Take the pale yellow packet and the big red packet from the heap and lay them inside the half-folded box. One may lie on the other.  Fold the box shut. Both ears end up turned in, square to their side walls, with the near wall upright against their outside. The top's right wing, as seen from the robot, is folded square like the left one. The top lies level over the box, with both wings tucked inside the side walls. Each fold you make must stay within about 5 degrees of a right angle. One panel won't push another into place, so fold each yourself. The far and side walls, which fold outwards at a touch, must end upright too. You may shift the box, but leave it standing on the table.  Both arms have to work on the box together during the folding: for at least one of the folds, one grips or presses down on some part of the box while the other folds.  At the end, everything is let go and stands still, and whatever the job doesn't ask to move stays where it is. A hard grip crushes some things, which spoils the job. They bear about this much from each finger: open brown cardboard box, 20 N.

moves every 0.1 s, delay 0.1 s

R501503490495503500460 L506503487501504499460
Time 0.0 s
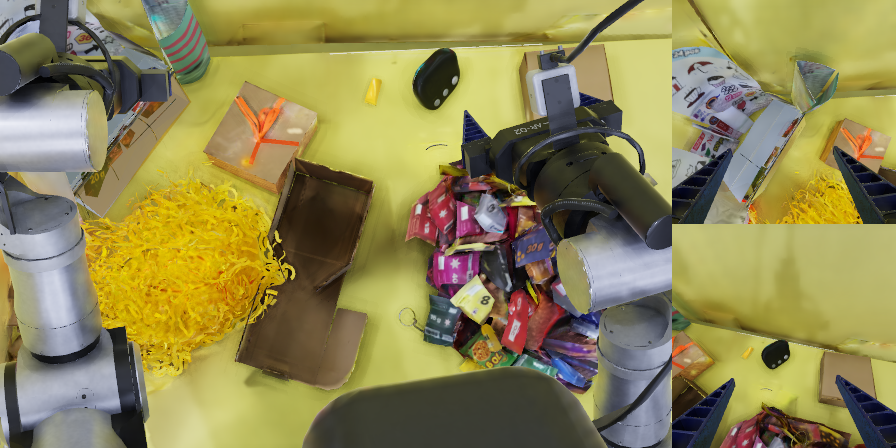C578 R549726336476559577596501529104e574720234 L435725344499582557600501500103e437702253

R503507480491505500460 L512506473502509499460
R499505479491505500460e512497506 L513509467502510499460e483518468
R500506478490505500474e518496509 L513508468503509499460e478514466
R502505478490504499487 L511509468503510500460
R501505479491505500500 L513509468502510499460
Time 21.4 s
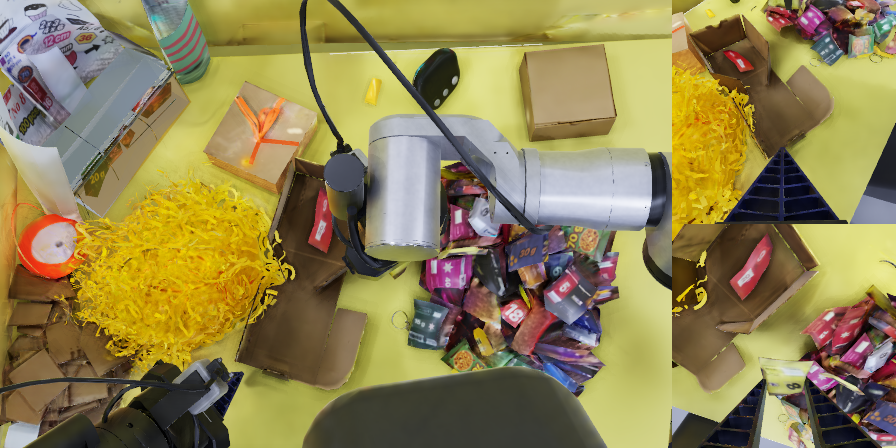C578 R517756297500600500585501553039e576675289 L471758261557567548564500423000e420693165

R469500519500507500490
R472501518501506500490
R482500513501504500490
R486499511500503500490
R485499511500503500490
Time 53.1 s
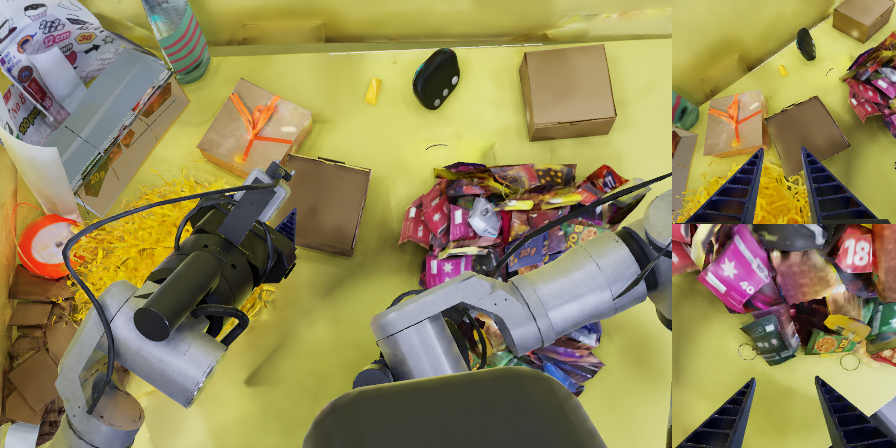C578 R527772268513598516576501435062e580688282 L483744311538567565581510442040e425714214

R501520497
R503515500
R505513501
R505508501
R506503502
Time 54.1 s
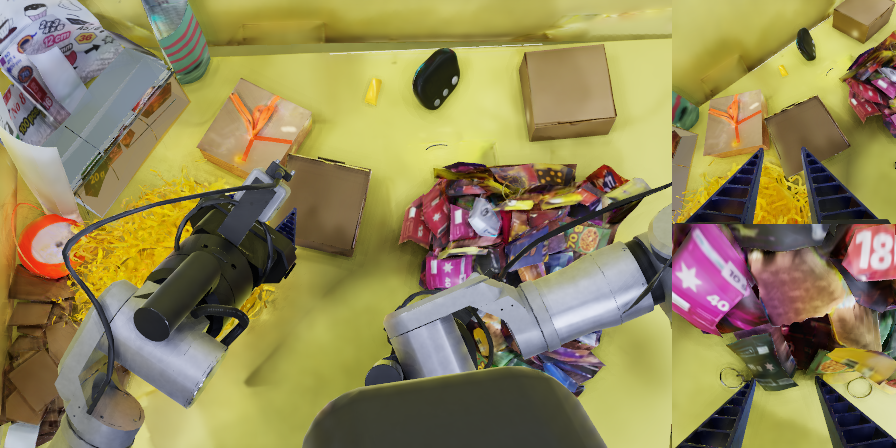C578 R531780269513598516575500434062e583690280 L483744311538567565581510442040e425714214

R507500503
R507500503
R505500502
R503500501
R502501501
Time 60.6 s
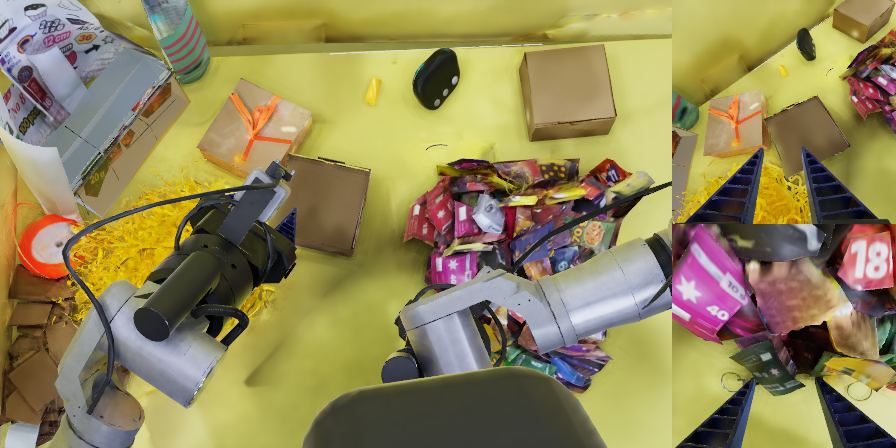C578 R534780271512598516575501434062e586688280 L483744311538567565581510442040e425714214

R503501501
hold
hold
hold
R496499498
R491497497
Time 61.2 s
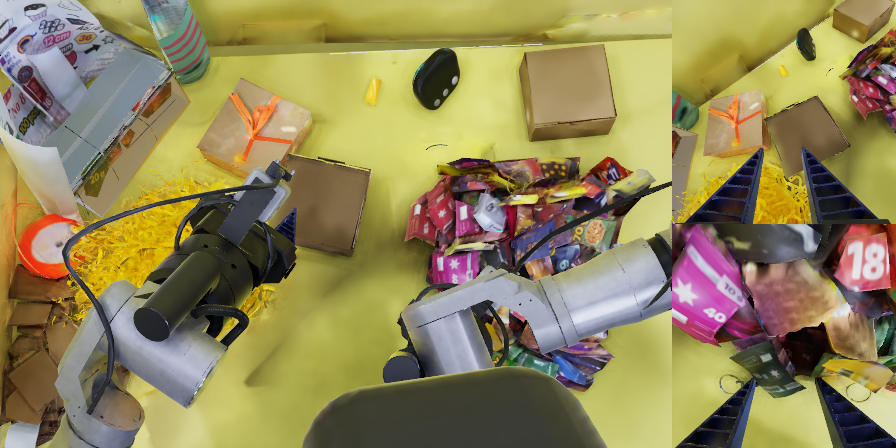C578 R535780271514598516575501434062e586688280 L483744311538566565581510442040e425714214

R486485495
R485473496
R487464500499498503500
R490460502498496503500
R496459511496492504500
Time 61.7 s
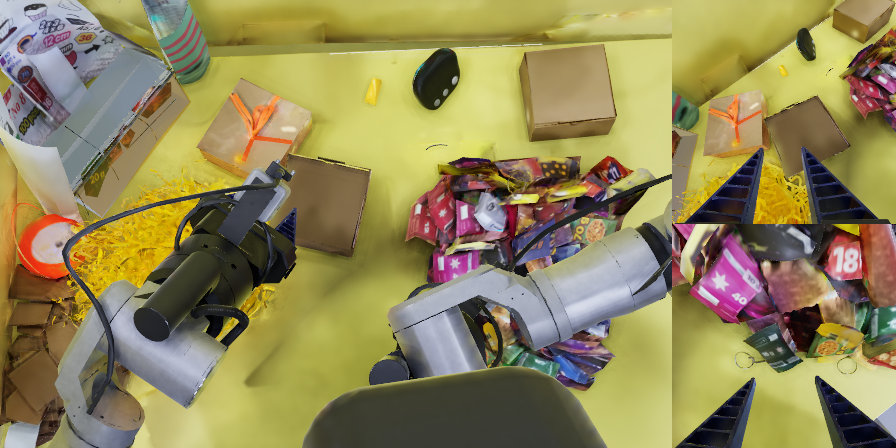C578 R532769270514598515576499435062e585684283 L483744311538566565581510442040e425714214

R498460516494488506500
R501462521494487506500
R500465520493486507500
R501466521494487507500
R502466522494487506500
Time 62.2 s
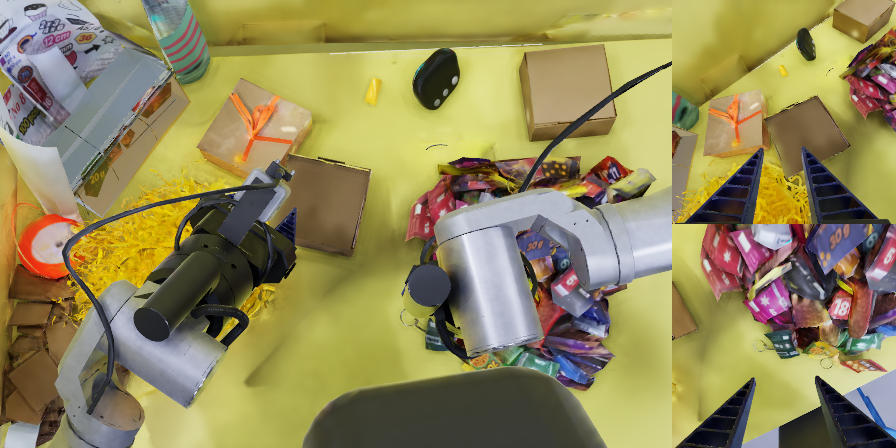C578 R534750278504600504589498455062e595668285 L483744311538566565581510442040e425714214

R499480513497493504500
R496493507
R495498499
R496499499
R496499499
R496498499
R497499499
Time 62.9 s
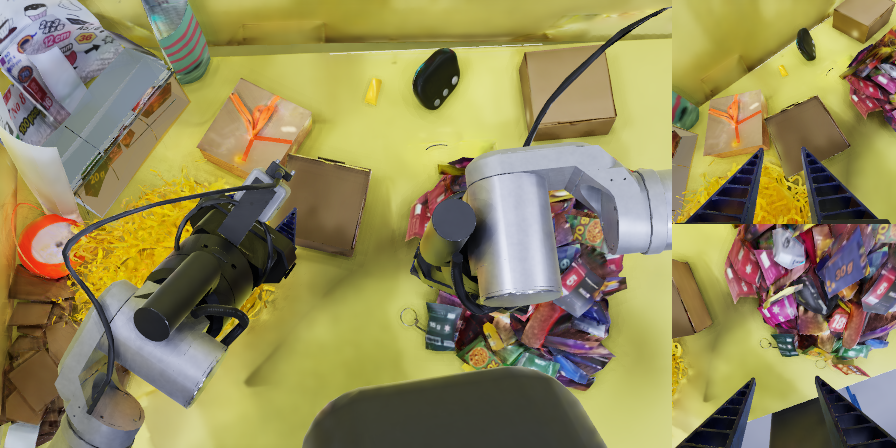C578 R535744283500600500593500463062e599662285 L483744311538566565581510442040e425714214

R498499499
hold
hold
hold
hold
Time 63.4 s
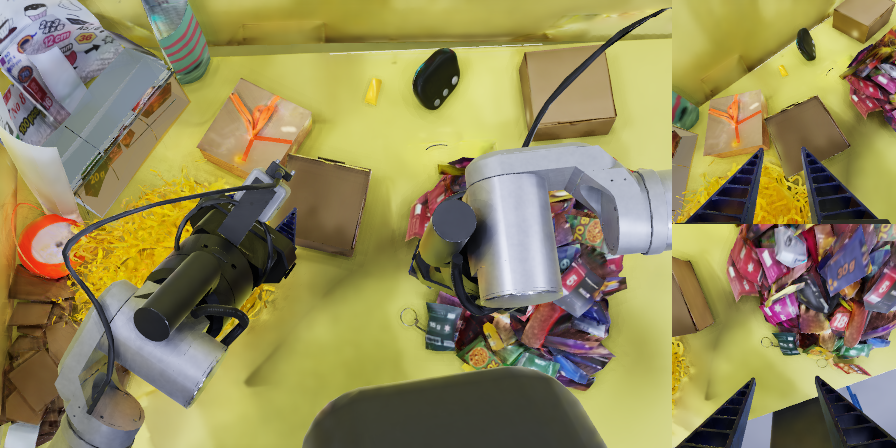C578 R535744282500600500593500463062e599662285 L483744311538566565581510442040e425714214

hold
hold
hold
hold
hold
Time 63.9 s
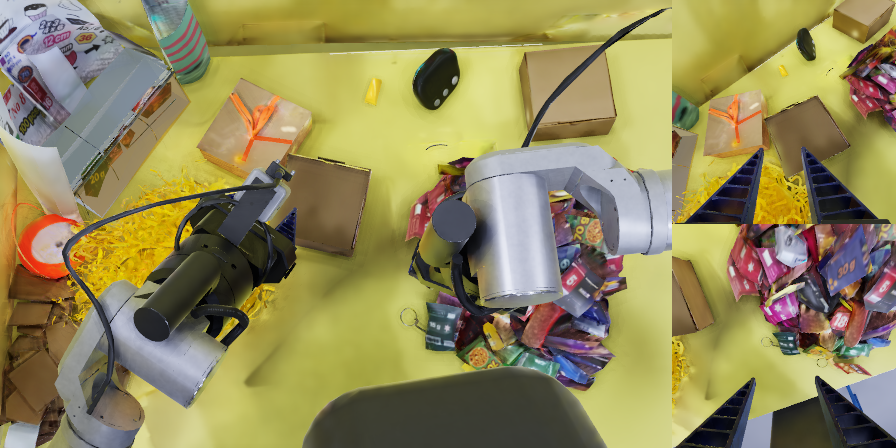C578 R535744282500600500593500463062e599662285 L483744311538566565581510442040e425714214

hold
hold
hold
hold
hold
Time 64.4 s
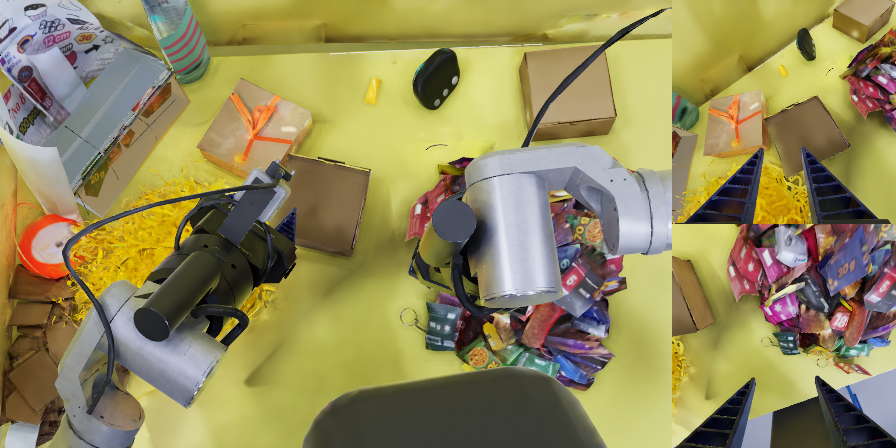C578 R535744282500600500593500463062e599662285 L483744311538566565581510442040e425714214

done
